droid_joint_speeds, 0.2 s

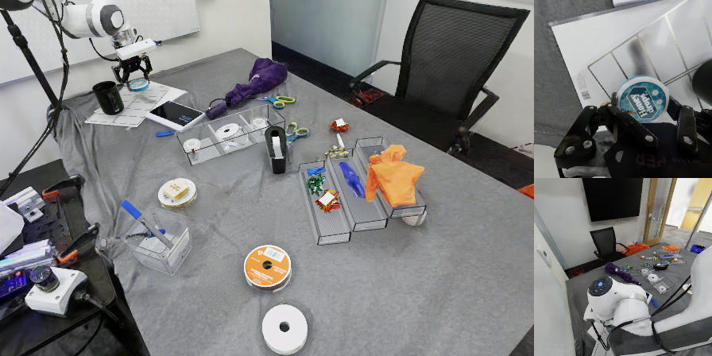R joints 41 55 6 -75 -8 130 -50, 520 530 52, 1 0 -100, -99 -14 -1, 75. Camera 284 -741 613, 39 62 -68, 82 -58 -5

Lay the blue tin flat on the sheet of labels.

[0.00, 0.12, 0.00, 0.07, -0.02, 0.06, 0.01, 0.60]
